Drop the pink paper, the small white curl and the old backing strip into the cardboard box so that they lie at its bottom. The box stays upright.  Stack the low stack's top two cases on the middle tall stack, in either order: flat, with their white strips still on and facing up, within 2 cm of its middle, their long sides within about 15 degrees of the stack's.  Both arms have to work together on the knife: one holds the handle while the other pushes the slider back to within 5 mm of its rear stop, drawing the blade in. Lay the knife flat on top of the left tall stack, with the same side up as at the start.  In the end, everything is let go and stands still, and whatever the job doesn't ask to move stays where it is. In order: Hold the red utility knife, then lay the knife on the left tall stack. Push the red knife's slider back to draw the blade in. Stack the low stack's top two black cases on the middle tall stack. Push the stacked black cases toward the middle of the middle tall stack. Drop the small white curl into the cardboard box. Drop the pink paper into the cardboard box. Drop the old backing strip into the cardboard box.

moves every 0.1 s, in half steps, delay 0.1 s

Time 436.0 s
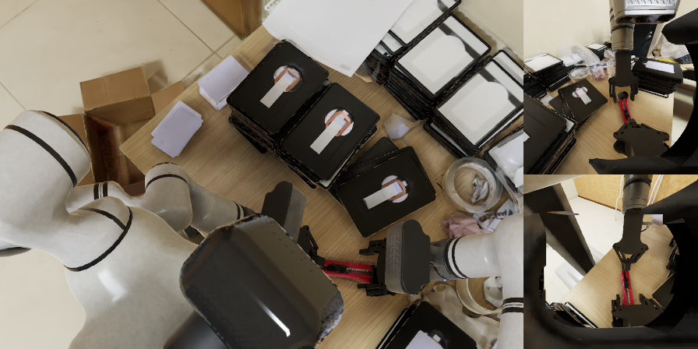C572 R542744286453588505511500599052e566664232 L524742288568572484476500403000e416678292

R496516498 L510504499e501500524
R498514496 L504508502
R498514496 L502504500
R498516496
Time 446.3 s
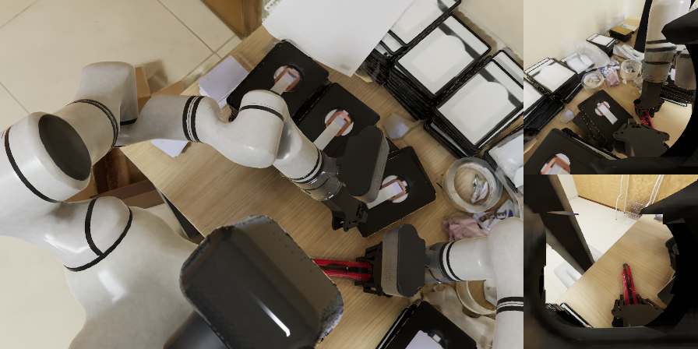C572 R542749285453588505511500599034e566664231 L541731306549586485472500404000e450674328

R498494482500520498490 L537486544506478505500
R498498480498526498490e509516439 L540498543506474503500
R496500481498528500490e505514440 L546502541506474503500
R496498481500528500490 L546506541506474503500
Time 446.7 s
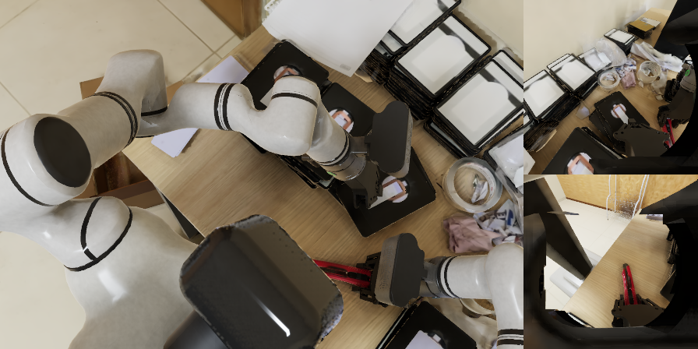C572 R541747282455588512525500597034e567667221 L548729317547588496488502401000e460670329

R496500479500528500490 L550506540506474501500
R496500479500528500490 L552510540506474503500
R496500481500528500490 L554510538506474503500e557474494
R496500481500528498490 L554508536506476501500e557470496
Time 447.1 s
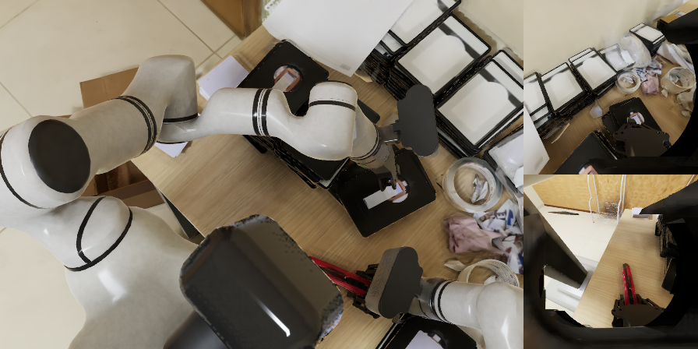C572 R539746279458588521544500590034e565670210 L556732327543590510509506401000e471668327

R496500481500528498490 L554506542506476501500
R498500486500518500490 L554508542506474501500
R501502492498508500490 L554508536506474501500
L547510527506480501500
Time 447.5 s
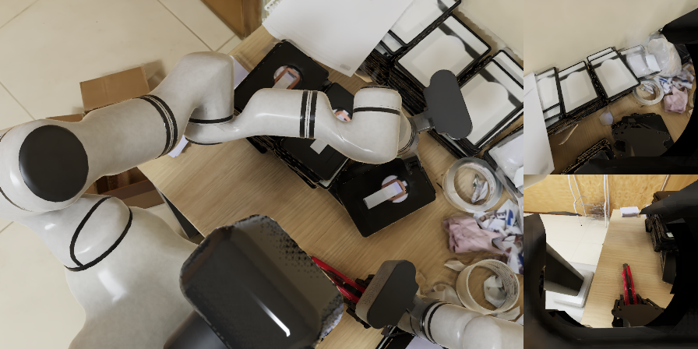C572 R538746276462588527558500582034e561673201 L566735337537590522529511405000e482662324

L540512521504484500500e555458474
L525516509502492500500e536470486
L518512502
L510518497
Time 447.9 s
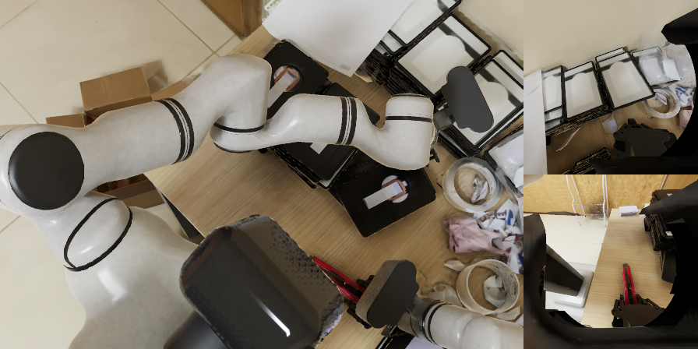C572 R539746276462588527558500581034e561673201 L571739342533590528538514409000e492656319

L507522495
L505520490
L503518490
L499510488
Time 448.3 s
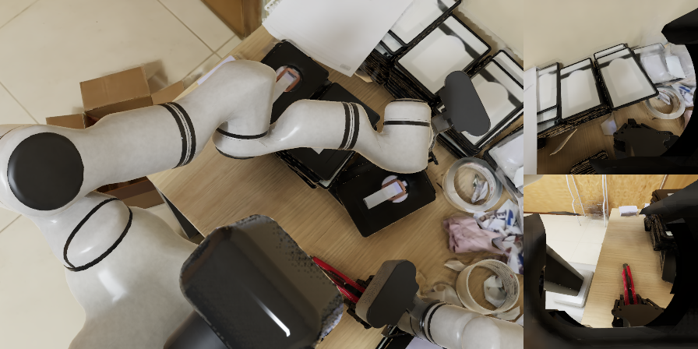C572 R539746276462589527558500581034e561673201 L572743342533590528538514409000e492656318

L495504487e492498513
L493500487e492498517
L495496489
L489498487
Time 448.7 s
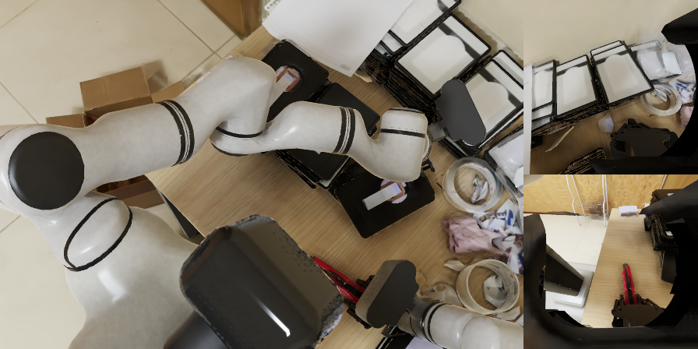C572 R539746276462589527558500581034e561673201 L570744339534590528538514409000e491657319

L486500484
L484500484
L486500484
L486500482e492496517
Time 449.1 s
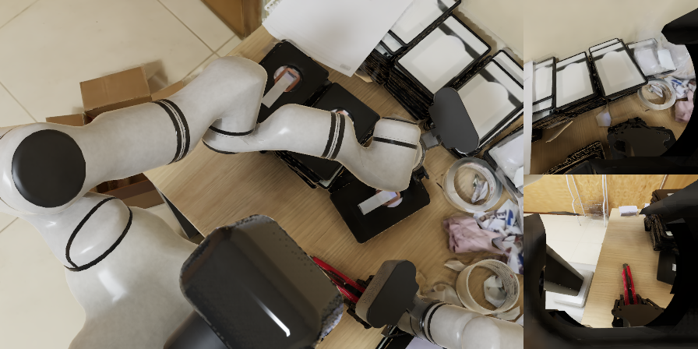C572 R539746276462589527558500581034e561673201 L567743335534590528538514409000e488659321

L486500482e492492519
L489498487
L491498489
L496496496
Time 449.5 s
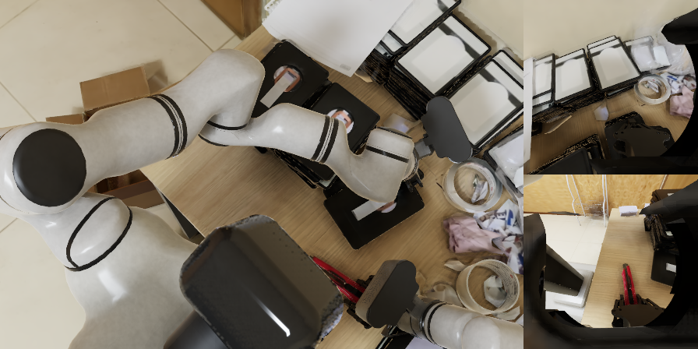C572 R539746276462589527558500581034e561673201 L564744332534590528538514409000e487659323

L504492502
L506470501e506476517
L505450494e508468523
L496448485498506496500
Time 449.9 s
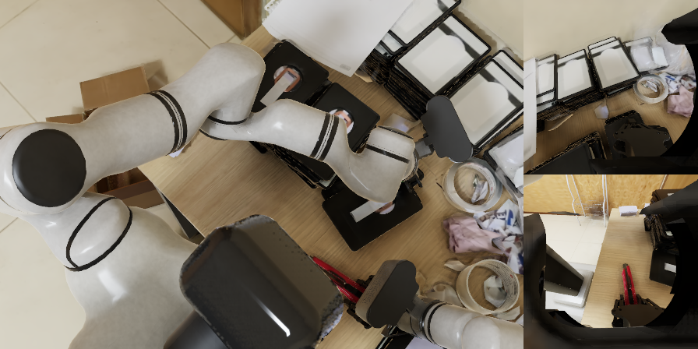C572 R539746276462589527558500581034e561673201 L564740331533590528538514409000e487657325

L480458478499510494500
L461478472497514492500
L455486469497518488500
L449492468495520487500
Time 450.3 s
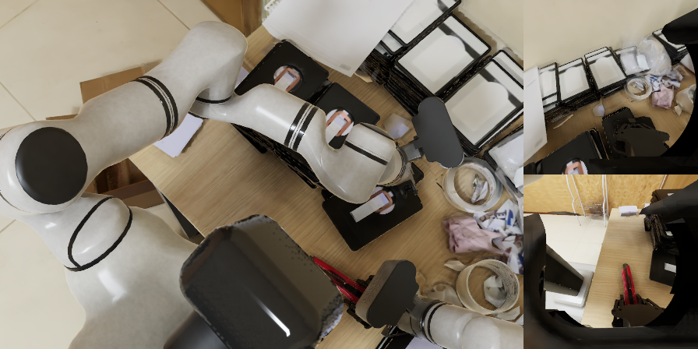C572 R539746276462589527558500581034e561673201 L559732325541588523530511405000e480657332

L449492466495520487500
L449492466495520487500
L450492462495520489500
L450492464495520489500
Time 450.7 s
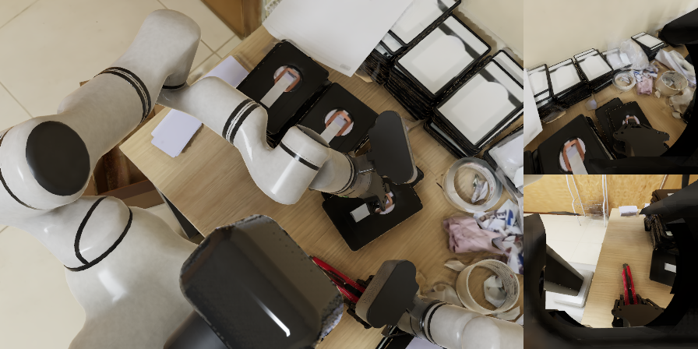C572 R539746276462589527558500581034e561673201 L549731317551585513516506401000e465660338

L450490462495520487500
L453492467497518488500e421512505
L461494472497516490500e432510499
L469494474497512492500
